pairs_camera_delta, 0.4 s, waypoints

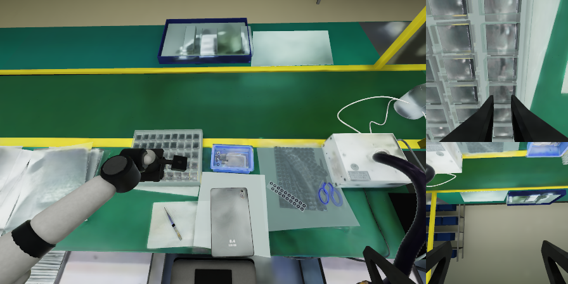R 243 146 224, 6 -41 91, -100 -5 4, 89. L -181 108 621, 5 48 88, -1 88 -48, 17. Camera 652, -3 -47 -88

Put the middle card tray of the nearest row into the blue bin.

L: position x=+1 y=+5 z=+7 rotation rx=+0.1 ry=-0.4 rz=+0.3 grip=-1
